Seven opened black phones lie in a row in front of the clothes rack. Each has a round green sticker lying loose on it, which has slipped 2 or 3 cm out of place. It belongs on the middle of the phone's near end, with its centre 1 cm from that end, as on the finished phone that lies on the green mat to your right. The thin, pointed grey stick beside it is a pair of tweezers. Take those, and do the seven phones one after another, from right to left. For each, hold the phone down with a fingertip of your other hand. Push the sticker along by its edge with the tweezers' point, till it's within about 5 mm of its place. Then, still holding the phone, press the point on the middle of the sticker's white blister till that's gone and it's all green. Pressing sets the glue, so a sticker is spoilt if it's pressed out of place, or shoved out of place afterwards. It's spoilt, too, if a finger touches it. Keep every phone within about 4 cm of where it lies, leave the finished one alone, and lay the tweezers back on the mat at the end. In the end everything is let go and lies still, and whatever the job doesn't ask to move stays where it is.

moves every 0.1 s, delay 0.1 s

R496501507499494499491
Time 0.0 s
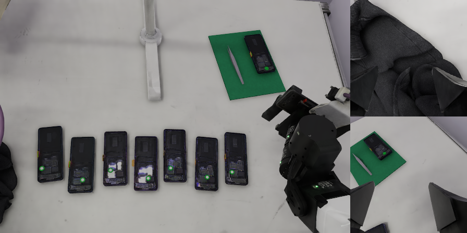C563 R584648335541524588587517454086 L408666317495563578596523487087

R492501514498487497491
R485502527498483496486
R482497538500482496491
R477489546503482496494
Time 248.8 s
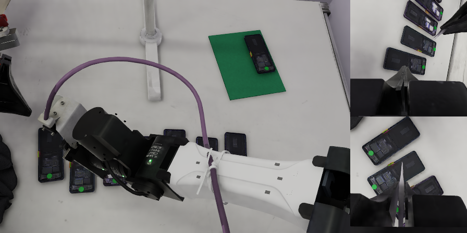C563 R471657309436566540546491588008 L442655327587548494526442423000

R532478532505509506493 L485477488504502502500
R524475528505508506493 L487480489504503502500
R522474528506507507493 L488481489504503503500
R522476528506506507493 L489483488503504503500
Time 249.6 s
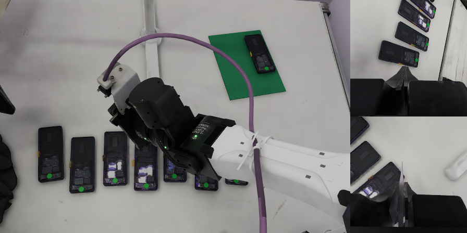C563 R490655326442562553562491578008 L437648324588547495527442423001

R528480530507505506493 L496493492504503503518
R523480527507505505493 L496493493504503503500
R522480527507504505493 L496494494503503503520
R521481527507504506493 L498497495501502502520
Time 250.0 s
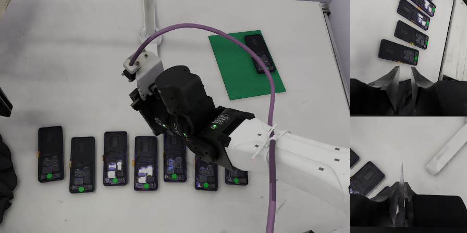C563 R499655334445560558568492573008 L436646324587549495526445421022

R527482531507505506493 L499500496499501501515
R523482526507505505493 L500500497
R522481526507504505493 L501500497498500499521
R521481527508504505493 L501499498498500499520
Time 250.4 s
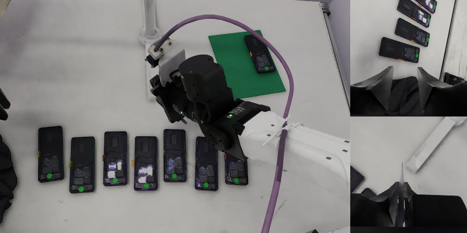C563 R508655342448557563574493567008 L436646323586551494526447419043

R528482532508506505493 L501499498498499499515
R523484527507505504493 L501499497497499499500
R522487527507504504493 L501499497497499499500
R522490527506504503493 L501499497497499499500
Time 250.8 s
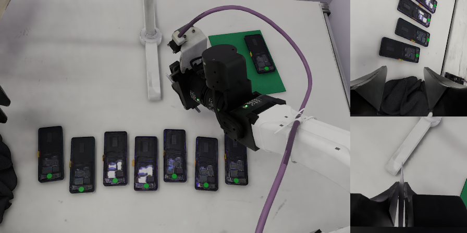C563 R517653350451553569579493561008 L435646323586551494526447419060

R528493532506505503493 L502499497497500499500
R523495527505504502493 L502499497
R522496528505504502493 L502499497
R521493529506504503493 L502499497497499499500
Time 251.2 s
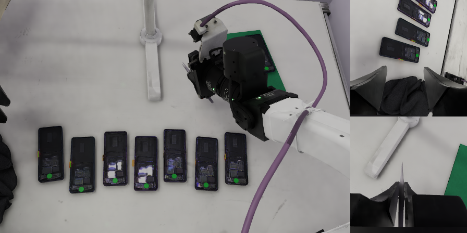C563 R526654358456551574584494554008 L435646323586551494526447419060

R526492535507506503493 L502499497
R521489531507505503493 L502499497
R521487534508505503493 L502499498
R520483537509504504493 L501499498
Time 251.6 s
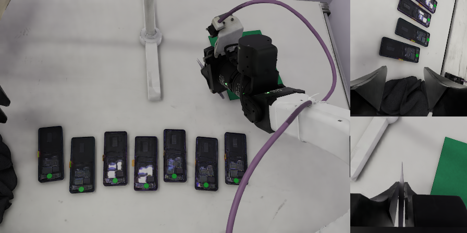C563 R535658364461551577588496548008 L435646323586551494526447419060

R525482543509506504493 L502499498
R521482538509505503493 L501499498
R520483537509505503493 L501499498
R520484537509505504493 L501499498
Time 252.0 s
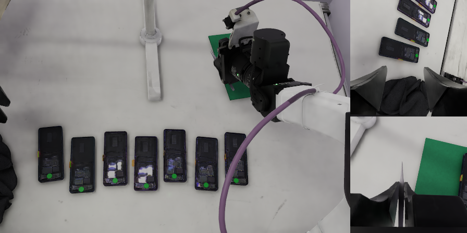C563 R543659372465549580591497541008 L435646323586551494526446420060

R525486542509506504493 L501499498
R522485537508505503493 L501499498
R522488536508505503493 L501499498
R521490536508505504493 L501499498
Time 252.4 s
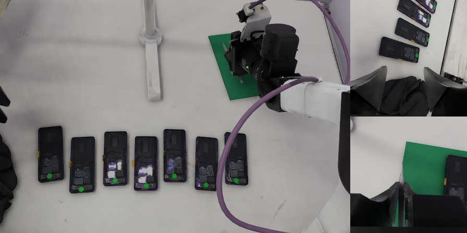C563 R552662380470547583594497535008 L435646323586551494526446420060

R517490534508504504493 L501499498
R514493528507503503493 L501499498
R508492521507501502493 L501499498
R501494517506499502493 L501499498
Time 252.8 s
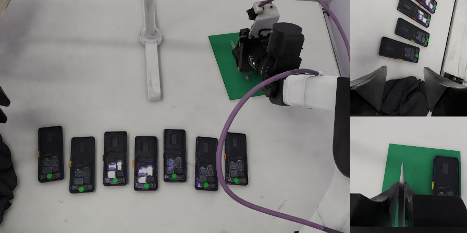C563 R558666386473545585595499530008 L435646323586551494526446420060

R500499515504499501493 L501499498
R500502513502500501493 L501499498
R500502511502500501493 L501499498
R500496512 L501499498
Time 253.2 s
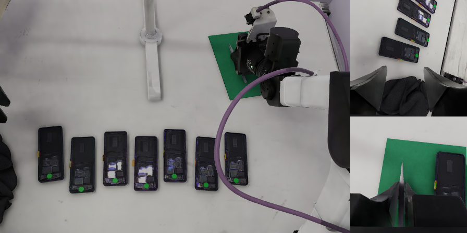C563 R558671386473547584595500531008 L435646323586551494526446420060

R500494512503500501493 L501499498
R500493512503500501493 L501499498
R500493511503500501493 L501499498
R500493512503500501493 L501499497
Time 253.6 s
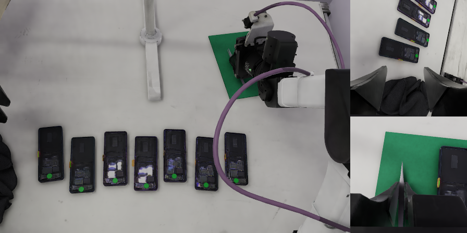C563 R558675386473549583595500531008 L436646323586551494526446420060

R500495511 L501500497
R500498510502500501493 L501500497
R500500509 L501500497
R501500508 L501500497
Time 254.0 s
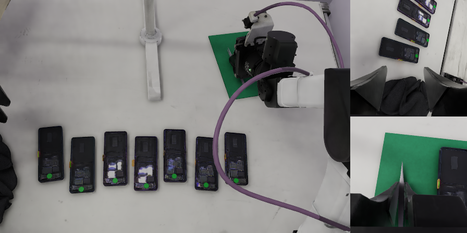C563 R558675386473548583595500531008 L436646323586551494526446420060

R500500508 L501500497
R500500507 L501499498
R500500507
R500500507
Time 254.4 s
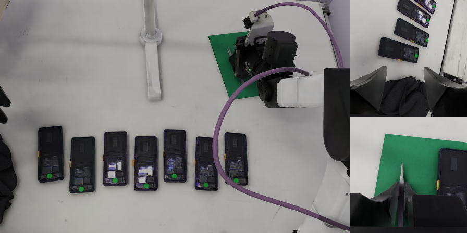C563 R558675387472547584595500531008 L436646323586550494526446420060

R500500507
R500500505
R500500500 L500500500500500500500
hold
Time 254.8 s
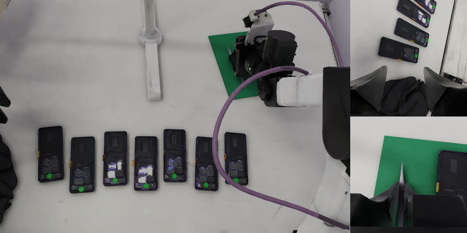C563 R558675387472547584595500531008 L436646323586550494526446420060

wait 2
R500500500500500500519
R500500500500500500519
R500500500500500500517
hold
R502500500
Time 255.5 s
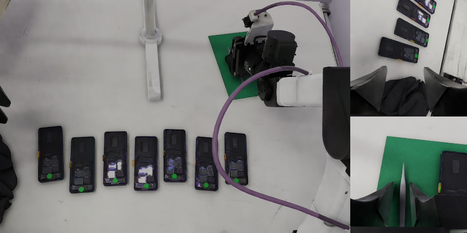C563 R557675387471547584595502532025 L436646323586550494526446420060

R502500500
R502500500
R502493500
R502486499
R504469495500501499507
R505452490500501499507
R508438482500501499514
R510428477503500500510
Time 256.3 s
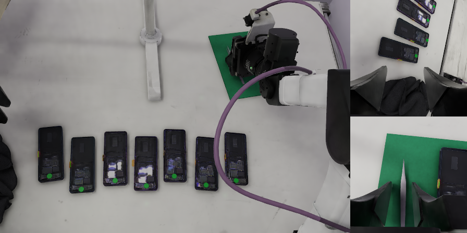C563 R558671385472549582595502531033 L436646323586550494526446420060

R510440476503500500515
R508461474501499500509
R503487478497498499506
R500501483496497499500
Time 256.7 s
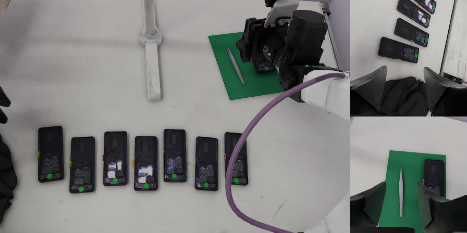C563 R561652382474544586596500529049 L436646323586550494526446420060

R498502488497497499500
R498498491
R498495492
R498494493
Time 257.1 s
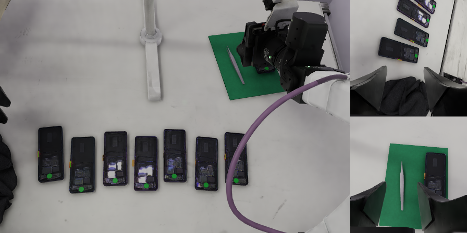C563 R561654380474548584596501529049 L436646323586550494526446420060

R498493494
R499491497
R499491499
R499496500
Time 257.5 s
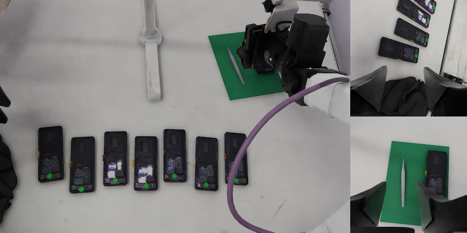C563 R561653378473548584595500531049 L436646323586550494526446420060

hold
R500502500
R500502500
hold
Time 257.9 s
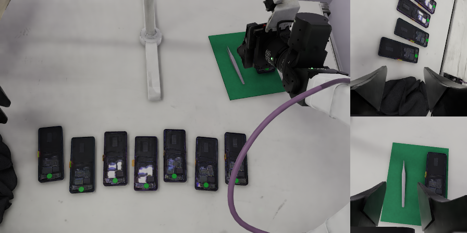C563 R561652378472547584595500531049 L436646323586550494526446420060

hold
hold
hold
hold
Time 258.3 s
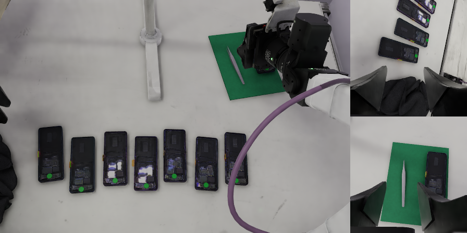C563 R561652378472547584595500531049 L436646323586550494526446420060

hold
hold
hold
hold
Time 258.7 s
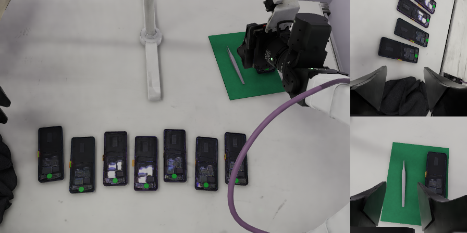C563 R561652378472547584595500531049 L436646323586550494526446420060

hold
hold
hold
hold
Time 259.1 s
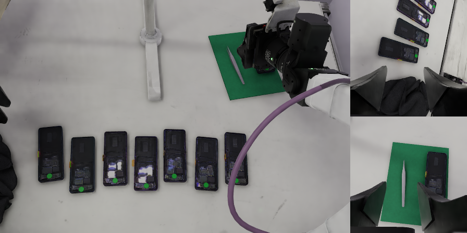C563 R561652378472547584595500531049 L436646323586550494526446420060

done
